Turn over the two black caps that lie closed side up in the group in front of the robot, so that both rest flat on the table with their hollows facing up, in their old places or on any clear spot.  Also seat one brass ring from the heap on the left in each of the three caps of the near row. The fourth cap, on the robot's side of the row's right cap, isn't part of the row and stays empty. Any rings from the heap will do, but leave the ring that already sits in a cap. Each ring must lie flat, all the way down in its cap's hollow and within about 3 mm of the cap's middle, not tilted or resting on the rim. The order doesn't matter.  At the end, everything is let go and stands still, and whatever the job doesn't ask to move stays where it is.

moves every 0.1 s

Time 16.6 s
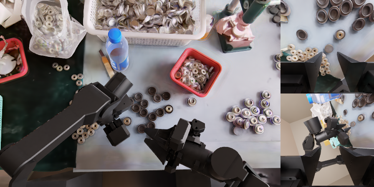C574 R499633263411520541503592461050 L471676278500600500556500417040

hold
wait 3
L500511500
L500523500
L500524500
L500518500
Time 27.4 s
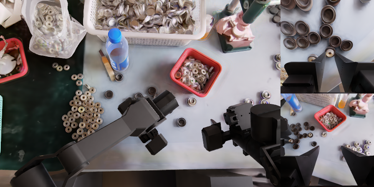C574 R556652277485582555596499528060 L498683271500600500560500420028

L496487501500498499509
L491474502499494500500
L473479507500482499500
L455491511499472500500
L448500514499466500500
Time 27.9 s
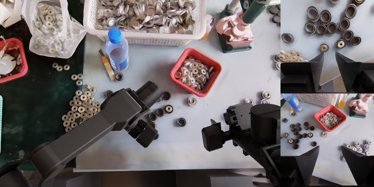C574 R556652277485582555596499528060 L486676275500600499580499440030

L449499514500466499500
L449499513500465499500
L449499513500465500500
L451499513499465500500
L453500512499466500500
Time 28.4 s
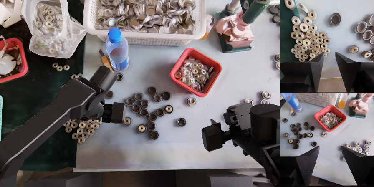C574 R556652277485582555596499528060 L461675282501600499600499497030

L465499510500474499500
L477500506500483500500
L490500502500493500500
L497500500
hold
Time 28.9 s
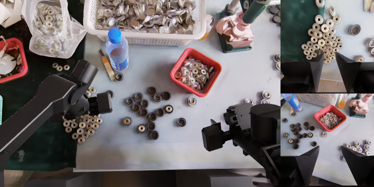C574 R556652277485582555596499528060 L452675284501600500598499518030

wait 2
L501510500
L501521499
L500522499
L500517499
L501509500500500500486
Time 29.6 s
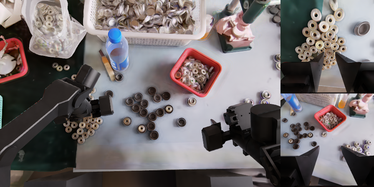C574 R556652277485582555596499528060 L453682284501600500598499518025

L500504500500500500486
hold
hold
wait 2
L502485499500501500491
L503471498500501500491
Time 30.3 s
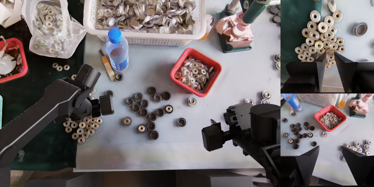C574 R556652277485582555596499528060 L453680284501600500598499517018

L526475493500511500492
L548487488500520500494
L561495485501524500494
L560499485500524500494
L560500486500524500490
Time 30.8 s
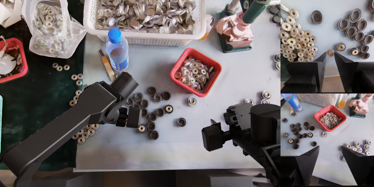C574 R556652277485582555596499528060 L478675278501600500599499483017

L560499486500525500490
L558500486501524500504
L557501486501523500500
L542500490500517500500
L528499493500512500500
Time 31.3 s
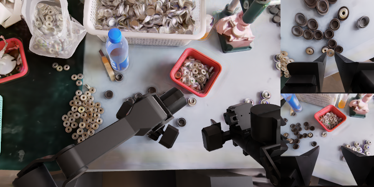C574 R556652277485582555596499528060 L503675271501600500586499449017

L512500497500505500500
L504500499
hold
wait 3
L501507504
L502514508
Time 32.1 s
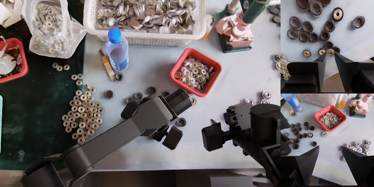C574 R556652277485582555596499528060 L506677271501600499584499446017

L502516507
L502514505
L501511503
L500510502
L500505500
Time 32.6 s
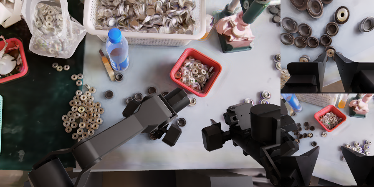C574 R556652277485582555596499528060 L506682273501600499585499447017

hold
L500500500500500501515
L500500500500500501515
L499488500500500500509
L497476500
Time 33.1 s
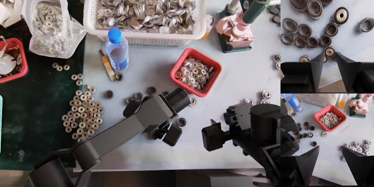C574 R556652277485582555596499528060 L506680273501600500584499446030

L482463500500501499531
L465457498500502500530
L457458498500502501516
L457461498
L469473498
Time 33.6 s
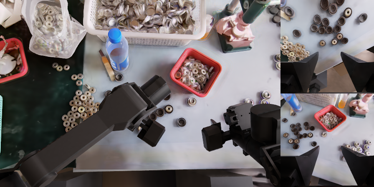C574 R556652277485582555596499528060 L490660273501600499583499445060

L480482499
L491493498
L497498499
hold
hold
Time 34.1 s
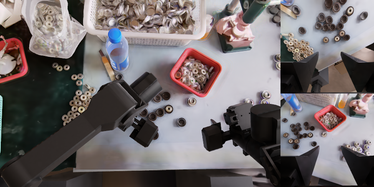C574 R556652277485582555596499528060 L486657272501600499583499445060

hold
hold
hold
hold
hold
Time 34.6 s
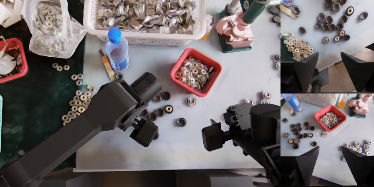C574 R556652277485582555596499528060 L486657272501600499583499445060

hold
hold
hold
hold
hold
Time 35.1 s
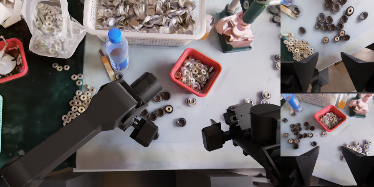C574 R556652277485582555596499528060 L486657272501600499583499445060

done
